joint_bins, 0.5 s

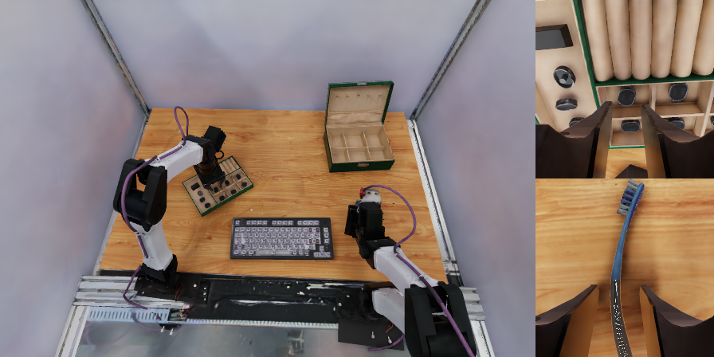R joints 12 63 15 6 9 8, 263 -272 19, 74 1 -67, 1 -100 0, 40. L joints -14 106 73 -48 -11 -49, 342 232 39, 18 15 -97, 60 -80 -1, 27. Camera -146 -47 954, 50 9 -86, 13 -99 -3

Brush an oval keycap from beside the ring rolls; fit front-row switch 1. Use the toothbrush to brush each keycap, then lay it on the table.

126 128 128 128 127 127 117 128 130 122 137 128 127 78
